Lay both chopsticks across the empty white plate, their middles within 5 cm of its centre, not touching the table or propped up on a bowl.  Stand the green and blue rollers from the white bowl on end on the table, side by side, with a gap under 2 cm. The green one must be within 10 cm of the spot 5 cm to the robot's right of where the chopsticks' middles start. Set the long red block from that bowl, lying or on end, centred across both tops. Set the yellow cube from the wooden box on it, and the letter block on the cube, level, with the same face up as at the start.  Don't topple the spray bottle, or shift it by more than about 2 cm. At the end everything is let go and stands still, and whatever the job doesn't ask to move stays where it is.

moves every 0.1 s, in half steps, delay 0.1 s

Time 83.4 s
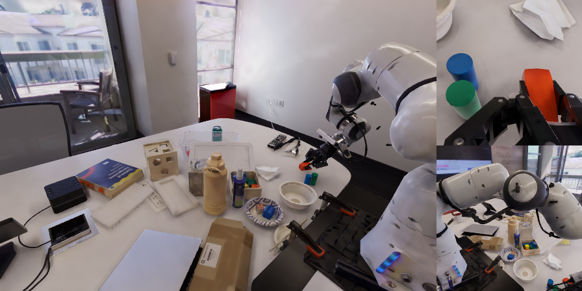C528 R613648477425565487480496598030e613526410

R494416400494478500490
R492440402494480500490
R491460420494484502490
R493484438494488502490
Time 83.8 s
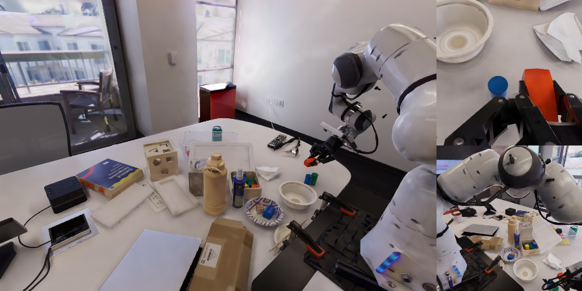C528 R613639467427565480472498596030e610515409

R495500452496488502490
R500510462496490502490e510496499
R502514468498490502490e512502499
R503514476498492502490
